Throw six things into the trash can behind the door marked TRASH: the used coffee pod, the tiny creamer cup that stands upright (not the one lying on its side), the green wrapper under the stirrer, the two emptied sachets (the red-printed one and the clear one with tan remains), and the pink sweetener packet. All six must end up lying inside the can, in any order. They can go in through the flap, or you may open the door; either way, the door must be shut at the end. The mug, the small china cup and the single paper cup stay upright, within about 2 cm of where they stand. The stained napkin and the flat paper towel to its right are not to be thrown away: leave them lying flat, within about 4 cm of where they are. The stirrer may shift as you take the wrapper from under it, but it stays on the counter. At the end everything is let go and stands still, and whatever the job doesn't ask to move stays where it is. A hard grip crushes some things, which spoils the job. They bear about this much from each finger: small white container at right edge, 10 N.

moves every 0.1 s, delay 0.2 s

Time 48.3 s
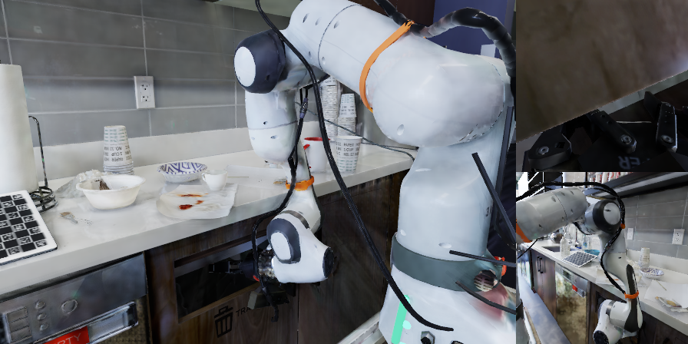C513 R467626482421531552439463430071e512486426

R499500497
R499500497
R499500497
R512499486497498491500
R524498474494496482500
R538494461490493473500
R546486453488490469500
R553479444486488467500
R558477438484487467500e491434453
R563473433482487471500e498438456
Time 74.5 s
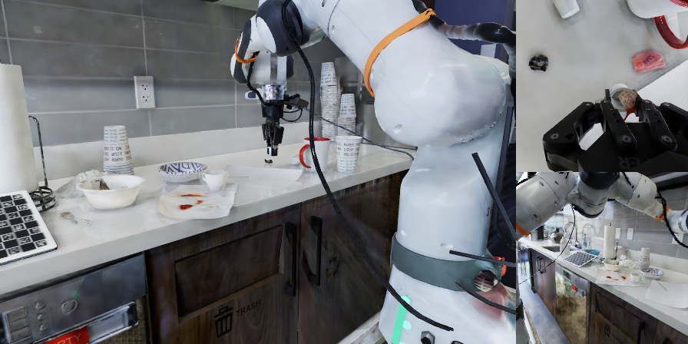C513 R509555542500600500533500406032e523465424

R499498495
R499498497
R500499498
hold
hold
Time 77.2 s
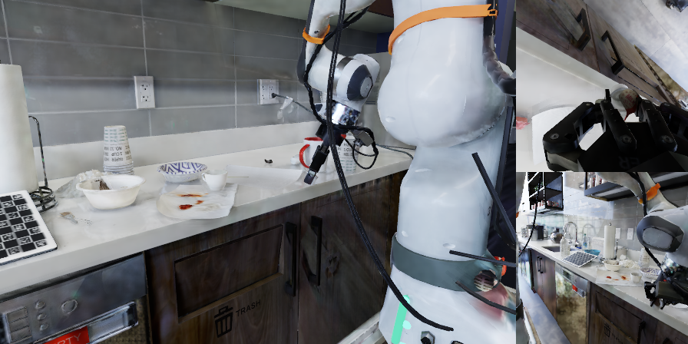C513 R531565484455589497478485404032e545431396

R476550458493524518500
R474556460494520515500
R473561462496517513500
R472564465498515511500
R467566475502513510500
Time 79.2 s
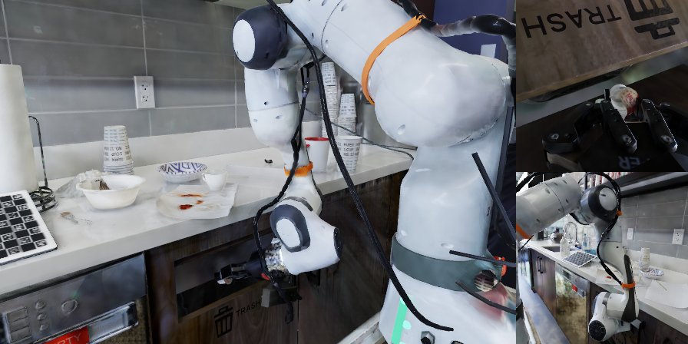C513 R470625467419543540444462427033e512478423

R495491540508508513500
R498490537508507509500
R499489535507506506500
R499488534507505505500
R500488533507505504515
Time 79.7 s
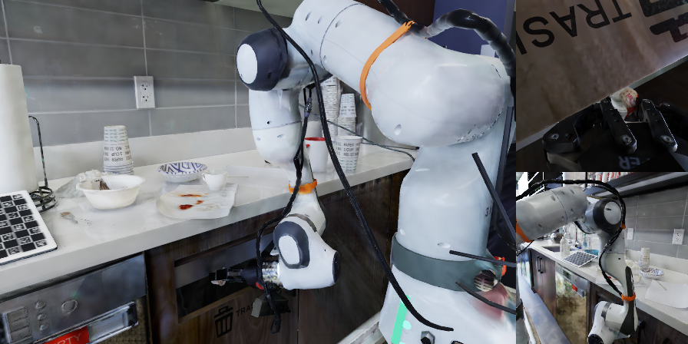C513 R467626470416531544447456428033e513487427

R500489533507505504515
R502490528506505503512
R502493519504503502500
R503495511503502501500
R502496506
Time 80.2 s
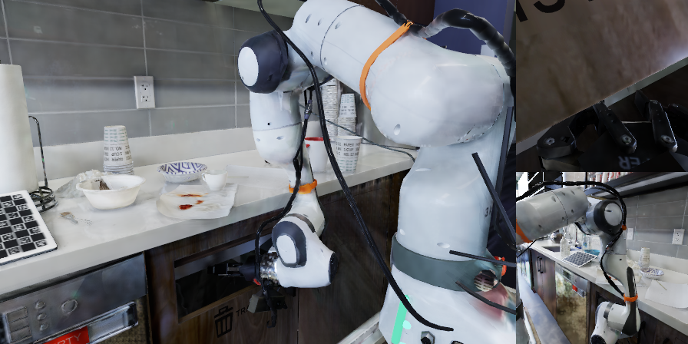C513 R466624477416527548445457428047e514488428

R501497504
R501498502
R501498501
hold
hold
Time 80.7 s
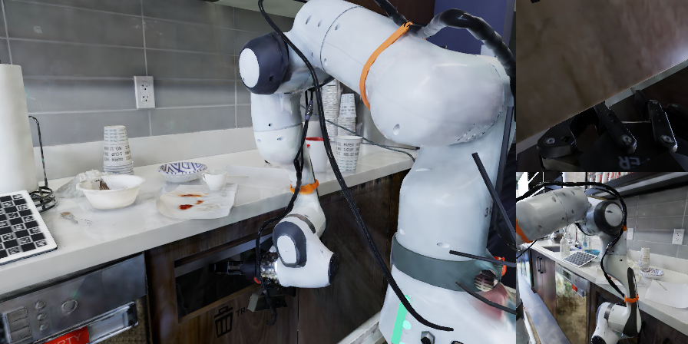C513 R467624478417525549445458428047e514488428

hold
R509503491498498492500
R518508482497496483500
R531507467493492475500
R539501455490489471500
R549484443486487472500
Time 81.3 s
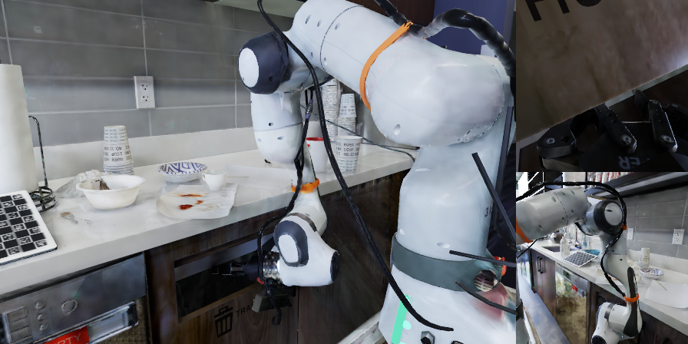C513 R471627477419534548441463428047e513484426

R558470435483486475500e499426462
R564455435480487480500e512420462
R568445437478489483500
R566439450477492485500
R565435462477494486500
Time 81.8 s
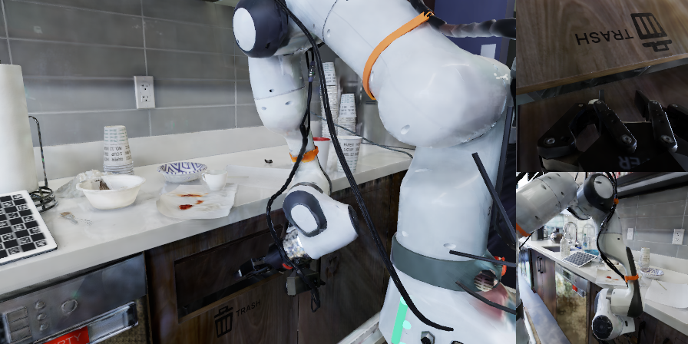C513 R487621463426560530443467424047e513468419

R561435480478495486500
R556437493480496486500
R552440507483497484500
R549444516485498483500
R548447522487498481500
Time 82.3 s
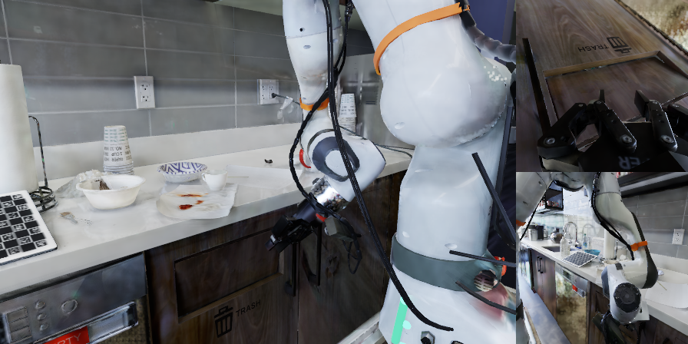C513 R509596460434575505444455431047e529443407

R547449527489498480500
R545450533491498477500
R543450538492498475500
R530451549494497473500
R518452557494496471500
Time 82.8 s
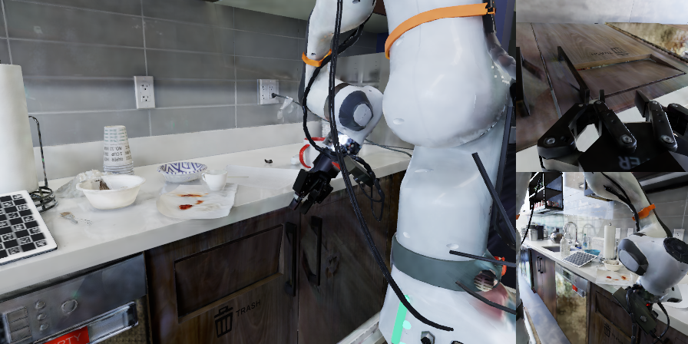C513 R525574471450586491437456436047e540433398

R497459566496495471500
R482468572497495470500e458526526
R473481577498495470500e447540538
R470492580498494469500
R477502582498494469500
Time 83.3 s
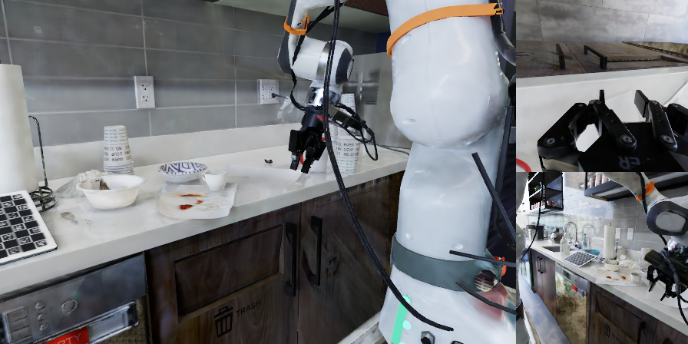C513 R524555490471595485431469435047e538433397

R486508585498493468500
R503516582498494470500
R516521578498494471500
R523530565499495476500
R524536553500496481500
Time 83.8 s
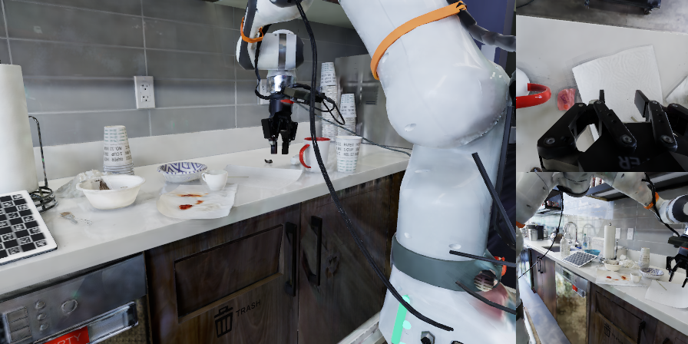C513 R514549515500598482429487431047e523450412

R520541539500497486500
R516543528500498489500
R512538520501498492500
R509534516501499493500
R505523512502499495500
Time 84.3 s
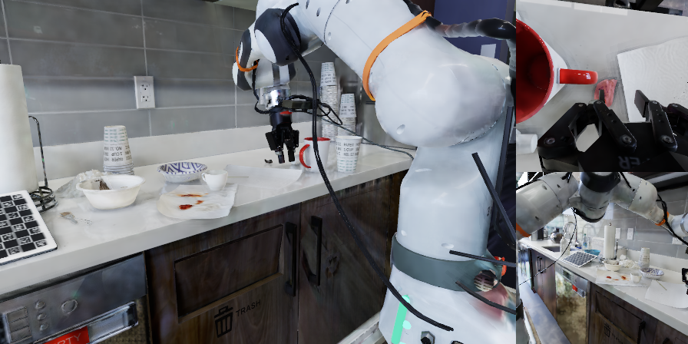C513 R522560529515597480430496429047e522469426

R502516511502499496500e503512507
R500511509502499496500
R500509509503499496500
R501508508503499496500
R501509507502499496500
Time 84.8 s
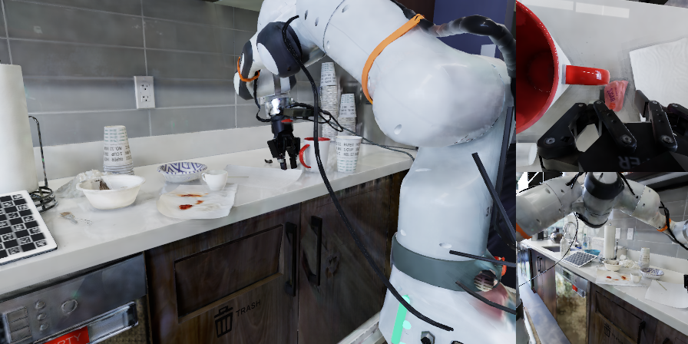C513 R523565531516596479430496428047e522473428

R500509506502499496500
R501507505502499497500
R501505504
R501502502
hold
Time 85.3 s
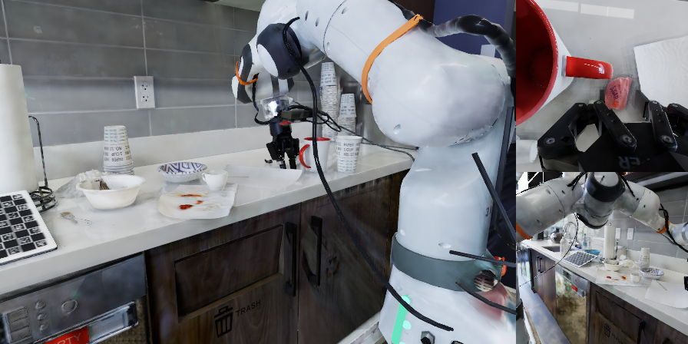C513 R523567533520596481431500428047e522475429

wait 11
R500502499
R500505499
R500506499
R500508499
R500507499499500500460
R499507499499500500460
R499506500499500501460
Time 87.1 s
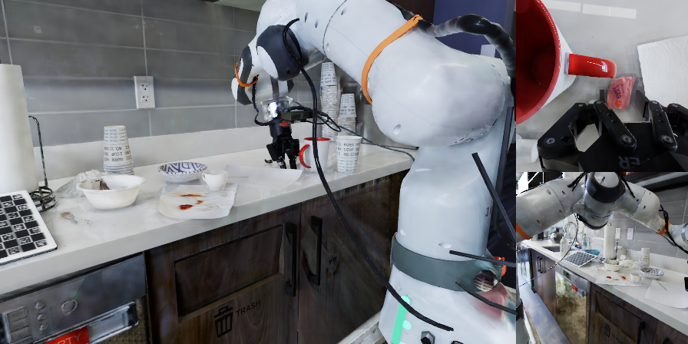C513 R523568533521596482431501428046e522475429

R499505500500500501466
R499505500500500501468
R499505500500500501468
R499505500500500501468
R499505500
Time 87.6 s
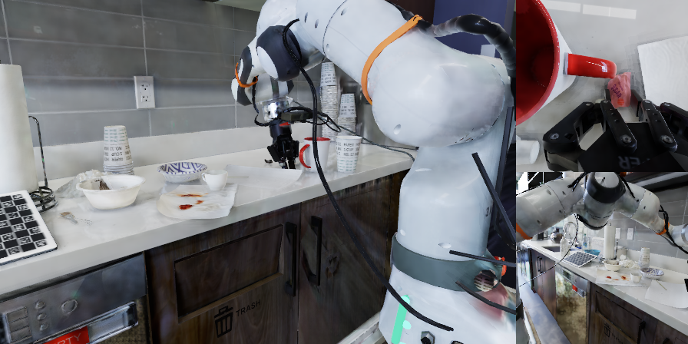C513 R523568533521596482431501428032e522475429

R499505500
R499505500
R499505500
R499505500
R499505500
R499505500
R499505500
R496497499
R493489498
R489476496
R484463495
R483457494
R484455492
R490464492
R496474493
R500481493498501498490
R501485494498501497490
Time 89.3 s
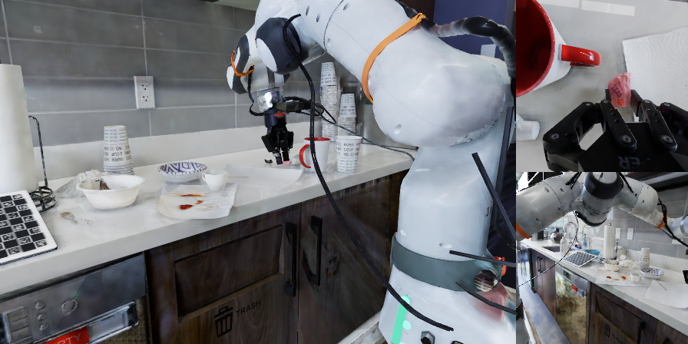C513 R518560533518597483432500427032e522472428

R501486494499501497490
R501485496
R501487497
R501489497
R501493498
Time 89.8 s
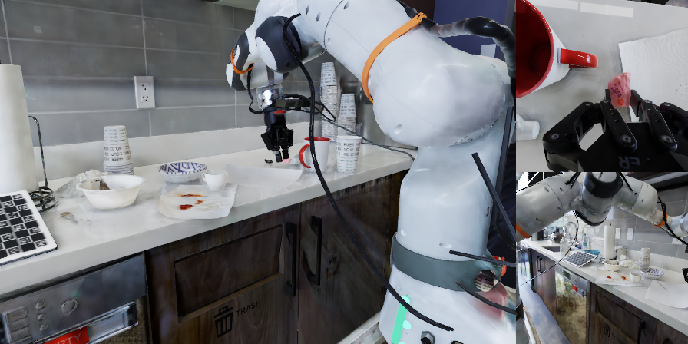C513 R518557532519596482431500428032e522472427

R501497498
hold
R501502499
R501502499
R500502499
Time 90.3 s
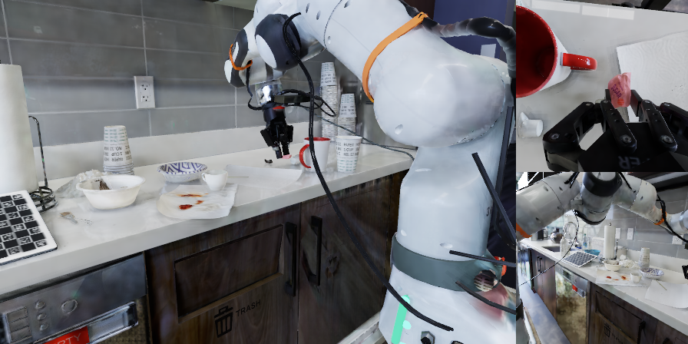C513 R518555531521596482431501428032e522471427

R500502499
R500502499
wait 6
R502497484501502504490
R503495468501503508490
R506493448501505512490
R507491433501506516490
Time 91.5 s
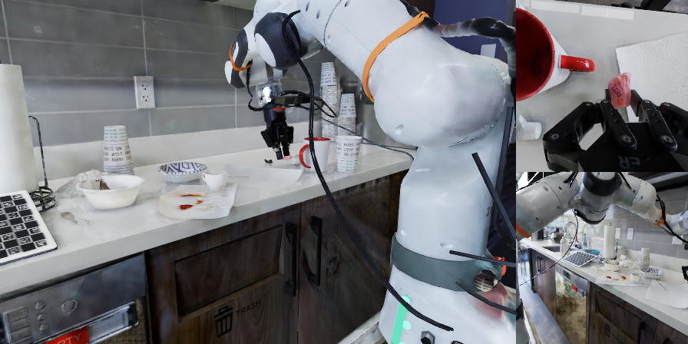C513 R519556529520596482430501429032e522466423

R510493421501507520490
R513498412501508524490
R520509405501509526490
R526519400500510528490
R530531400500511530490
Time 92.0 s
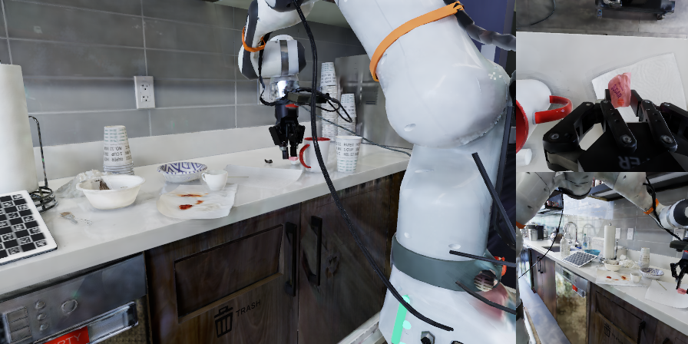C513 R523553512505599485425493434032e525448410

R530537405501511531490e566458459
R516538420503512531490
R504537435505513532490
R484535453507513529490
R471537468508513526490
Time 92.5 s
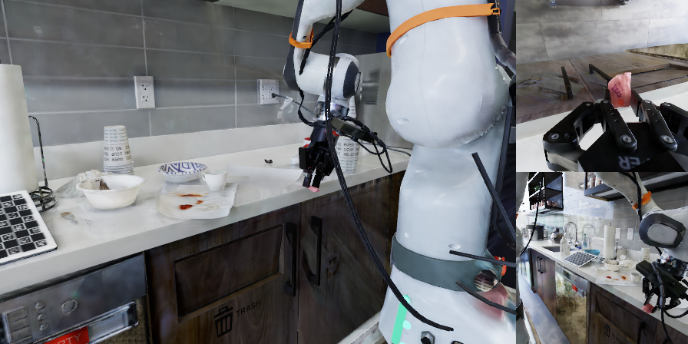C513 R532570474465592483424462447032e541432396

R461540479508511521490
R457544485508510518490
R459552488509509515490
R461558489510508514490
R461563493512507513490
